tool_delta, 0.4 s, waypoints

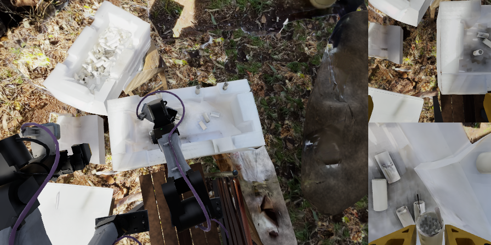R -81 848 237, -6 84 53, 38 -47 79, 20. L -337 588 55, -8 88 46, 99 0 16, 93. Camera 973, 0 97 23, 100 0 0

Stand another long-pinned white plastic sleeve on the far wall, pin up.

R630539448484563555480 L500500500
